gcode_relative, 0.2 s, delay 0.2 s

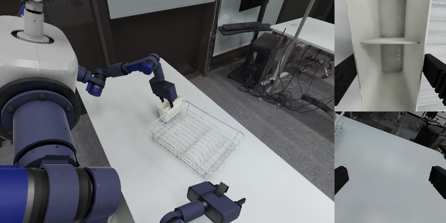R 444 -433 127, 92 0 -40, 12 -95 30, 82. L 508 133 107, 20 -8 -98, 28 -95 13, 59. Camera 80 -602 822, 37 64 -67, 87 -50 0

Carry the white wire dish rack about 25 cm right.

T1 G91 G1 X27.1 Y19.8 Z9.1 A1.3 B4.1 C0.7 S67.2
T2 G91 G1 X-2.6 Y0.4 Z8.3 A0.1 B0.1 C0.0 S73.8
